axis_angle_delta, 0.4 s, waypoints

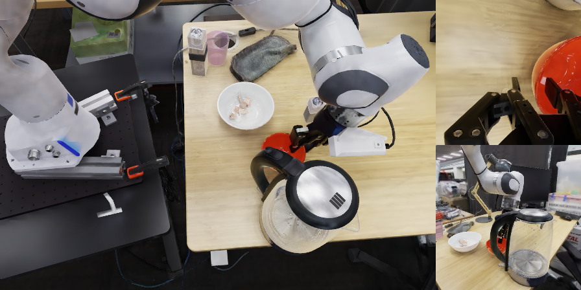R 557 -192 38, -31 4 -95, -94 10 31, 40. Camera 260 -447 709, 13 43 -89, 96 -28 0

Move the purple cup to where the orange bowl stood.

position: 0.6 0.1 2.0; rotation: -0.60 0.11 -0.79 0.8; gripper: 4.0
